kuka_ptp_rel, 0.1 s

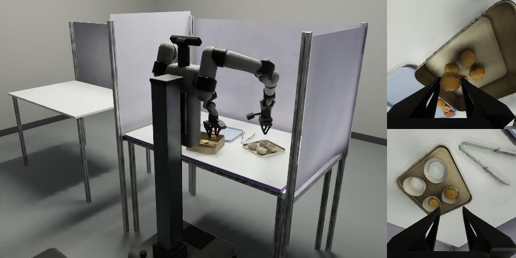R joints -68 53 -87 -87 -15 -7 -54, 461 -244 94, 0 1 -100, 80 60 0, 47. L joints -68 19 -104 -114 26 60 -22, 282 -5 60, -1 0 -100, -93 38 1, 44. Torso joints 640. Base. Camera -1313 -1148 819, 73 59 -34, 63 -78 0

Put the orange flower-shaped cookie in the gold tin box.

R: GRIP(47.4)
L: PTP_REL {A1 0.57, A2 -0.25, A3 -0.20, A4 0.61, A5 -0.25, A6 -0.19, A7 0.15}
L: GRIP(41.3)
